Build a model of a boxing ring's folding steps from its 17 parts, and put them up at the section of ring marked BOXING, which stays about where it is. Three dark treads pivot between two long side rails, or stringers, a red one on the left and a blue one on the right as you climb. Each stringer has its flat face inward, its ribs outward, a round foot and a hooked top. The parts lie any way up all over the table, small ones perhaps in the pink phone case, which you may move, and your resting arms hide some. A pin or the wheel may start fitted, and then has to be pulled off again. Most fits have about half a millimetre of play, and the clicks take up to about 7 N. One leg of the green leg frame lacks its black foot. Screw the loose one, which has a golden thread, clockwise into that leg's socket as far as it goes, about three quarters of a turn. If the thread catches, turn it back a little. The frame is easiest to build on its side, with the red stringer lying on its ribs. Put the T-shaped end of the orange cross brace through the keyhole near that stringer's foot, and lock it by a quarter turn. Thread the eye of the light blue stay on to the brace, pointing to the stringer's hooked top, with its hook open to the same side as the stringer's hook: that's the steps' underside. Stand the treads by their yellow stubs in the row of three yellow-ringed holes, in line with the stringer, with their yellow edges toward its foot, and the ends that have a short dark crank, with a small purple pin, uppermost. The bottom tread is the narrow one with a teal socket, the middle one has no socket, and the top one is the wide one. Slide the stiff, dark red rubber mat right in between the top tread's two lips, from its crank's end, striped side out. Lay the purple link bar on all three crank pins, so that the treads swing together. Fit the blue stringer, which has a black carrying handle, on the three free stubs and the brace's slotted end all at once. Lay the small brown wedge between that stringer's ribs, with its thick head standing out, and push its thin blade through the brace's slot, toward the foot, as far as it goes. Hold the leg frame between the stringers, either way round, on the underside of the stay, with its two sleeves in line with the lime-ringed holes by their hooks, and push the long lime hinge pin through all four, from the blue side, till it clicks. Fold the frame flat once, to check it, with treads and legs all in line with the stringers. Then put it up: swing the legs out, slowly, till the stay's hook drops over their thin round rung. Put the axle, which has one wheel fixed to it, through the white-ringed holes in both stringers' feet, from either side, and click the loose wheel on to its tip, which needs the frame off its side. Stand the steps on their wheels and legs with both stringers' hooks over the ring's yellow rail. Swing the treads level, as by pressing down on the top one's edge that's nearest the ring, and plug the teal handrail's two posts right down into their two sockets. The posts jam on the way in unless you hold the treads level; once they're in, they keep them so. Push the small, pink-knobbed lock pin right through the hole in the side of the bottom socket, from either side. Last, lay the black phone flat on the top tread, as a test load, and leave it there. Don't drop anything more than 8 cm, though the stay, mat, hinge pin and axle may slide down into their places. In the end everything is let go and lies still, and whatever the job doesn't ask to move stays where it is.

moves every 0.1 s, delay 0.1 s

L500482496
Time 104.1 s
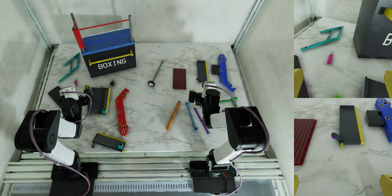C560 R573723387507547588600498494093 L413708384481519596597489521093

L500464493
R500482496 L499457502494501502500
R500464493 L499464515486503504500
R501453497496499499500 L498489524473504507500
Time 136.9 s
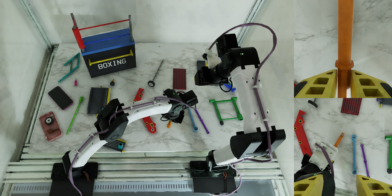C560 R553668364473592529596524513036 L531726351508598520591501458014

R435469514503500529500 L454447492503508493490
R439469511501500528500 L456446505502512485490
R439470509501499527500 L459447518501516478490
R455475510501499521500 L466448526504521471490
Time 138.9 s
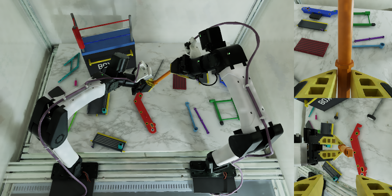C560 R526656367440574531580559514036 L510683371589544513514502401014

L509473497513506491490
L508475496511505492490
L507477496510505492490
L505479497509504493490
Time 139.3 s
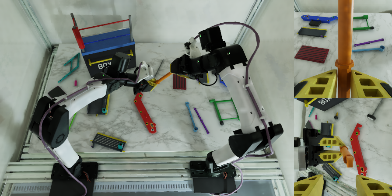C560 R526656367440574531580559514036 L511681371590541513511506401014

L503482498507502494490
L502484498506501496490
L501487498504500497490
L500489498503500498490
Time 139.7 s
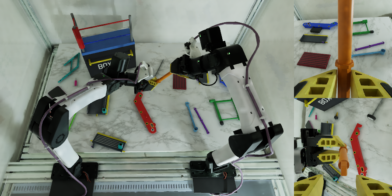C560 R526656367440574531580559514036 L512679371592536512509511401014

L500492498
L500497498
hold
L500502500
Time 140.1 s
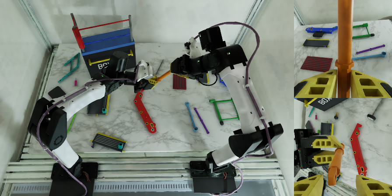C560 R526656367440574531580559514036 L512676371593534513509514401014

L500502500
L499502500
L499502500
L499502500
L499502500
L499502500
L499502500
L500502500
R493505503500501498500 L500502500
R488509506501502497500 L499502500
R488509508501502497500 L500502500
R491511512502503498500 L500502500
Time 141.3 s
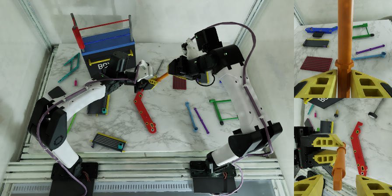C560 R524657366441575529580558515036 L512676371593534513509514401014

R494513514502504499500
R494514513502503499500
R495511511501503500500
R495509511502503500500
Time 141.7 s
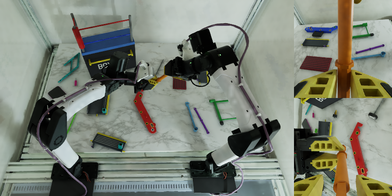C560 R521660368442576530581556515036 L512676370593534513509514401014

R495509511
R495511510
R495511511
R496510510
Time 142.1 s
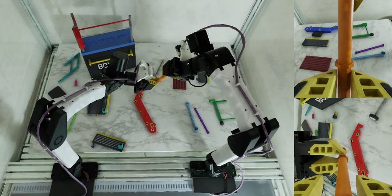C560 R520662369442576531581556515036 L512676370593534513508514401014

R497508509
R498506508
R499505507
R500505507
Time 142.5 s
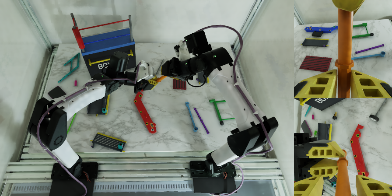C560 R519663370442576531581556515036 L512676370593534513508514401014

R500506506501502500464
R500505505500501500464
R500502504500501500486
R499500503501500501487
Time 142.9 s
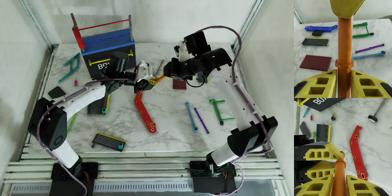C560 R519664370443576532582556514013 L512677370593535513509513401014

R499500503501500501488
R499500503501500500488
R500500503
R500499503
R500499503
R500499502
R500499502
R500500502
R500499502
R500499502
R500499502
R499499502
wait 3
L501498500500501500516
L501499500500501500516
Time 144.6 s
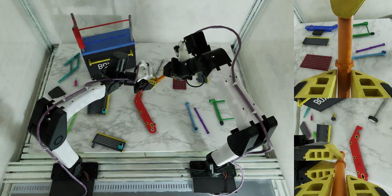C560 R519664371443576532582556514014 L512677371593535514509513401014

L501499499500501500514
R501496495
R502496494
R502496494
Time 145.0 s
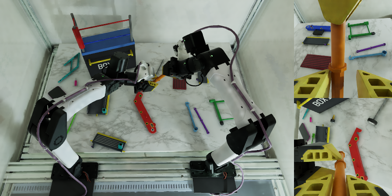C560 R518665373443576533582555514014 L512677371593535514510514401028

R502496494 L487494498
R502496494 L474489496
R502496494 L463485493
R502497495 L454483491
R502496495 L465494491
R501497495 L479508492496500504500
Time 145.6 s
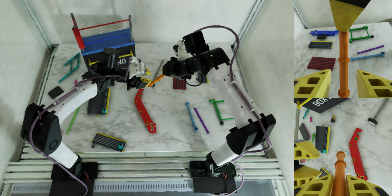C560 R518665373443576533582555515014 L504668371594530514509517402028

R501497495 L484543489498504508540
R501498496 L479569487502507512540
R494515481499496490490 L473588482505510514540
R486531467499491480490 L470591481509512513524
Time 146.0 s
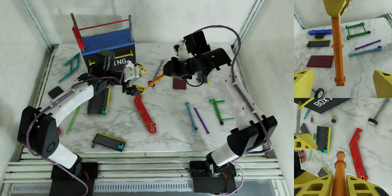C560 R519664372443575533582555515014 L501672368594532511504520402068

R481544455500487471490 L469589476510514512514
R484555452499487466490 L469588471511515510500
R491559456501488463490 L468583465512516508500
R495560459502489461490 L468578460512517506500
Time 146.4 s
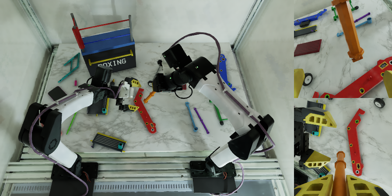C560 R509673356456586525588536530014 L492698360591541502488531406091

R498561467502492464490 L470567460512516504500
R500564475502494466490 L473559460510515502500
R507561490501499474490 L480541470506511502500
R511553499501502482490 L487527480503507501500
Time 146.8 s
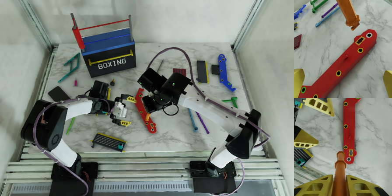C560 R504687343478595523589510544014 L484715350590544494473543414091

R511537506501504489490 L491517486499503501500
R505523509503503493490 L491516487496501502500
R501514509503503496490 L490517486493500503500
R502514508502502495490 L490517486492500503500
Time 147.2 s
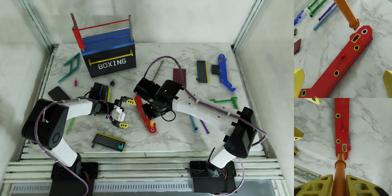C560 R506694341486597522590503544014 L484716349590543493470550419091

R503514507502502495490 L492515487492500503500
R504515506501502495490 L494511490493500503500
R503514505501502495490 L496507492495500502500
R503511503500501496490 L498503495496500501500
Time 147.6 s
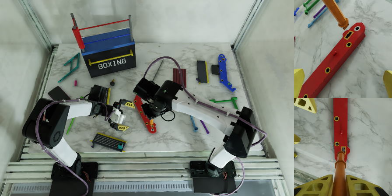C560 R506696342488596524590501543014 L482719347589544492469546417091

R501506502 L499502497
hold
hold
hold
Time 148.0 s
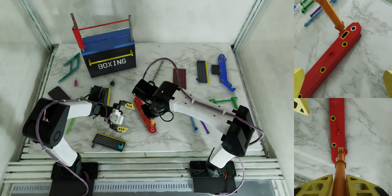C560 R506698343490597524590498543014 L482720346589545490469544416091

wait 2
R500503500
R500505500
R499507501
R498507502500499501490
R498505502
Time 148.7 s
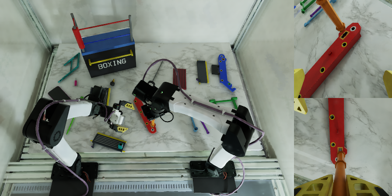C560 R506699343491597524590498543014 L482720346589545490469544416091

R498502502
R498500502
R498499501
hold
